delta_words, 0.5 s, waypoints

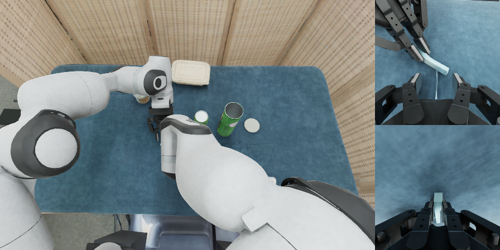R -56 827 209, -44 85 29, -56 0 -83, 12. L -94 825 273, 2 71 -70, -100 -1 -4, 50. Camera 854, 0 93 37, 100 0 0

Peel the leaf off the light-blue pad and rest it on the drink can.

R near 1 tipaway 0 close 12 L right 1 down 1 away 1 tipaway 0 open 1
